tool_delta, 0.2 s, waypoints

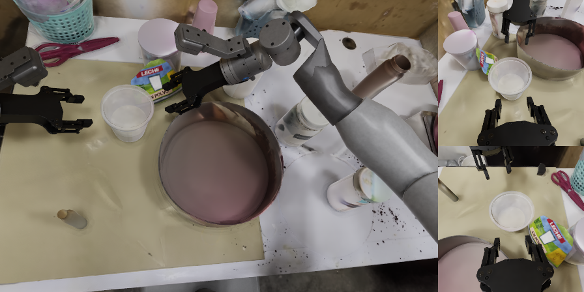R 9 547 336, -74 66 -13, -17 0 98, 49. L -161 545 281, 75 56 35, 42 1 -91, 49. Camera 695, 20 90 38, 98 -21 0

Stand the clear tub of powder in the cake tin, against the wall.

R483502526500500500499 L481499526500500500499
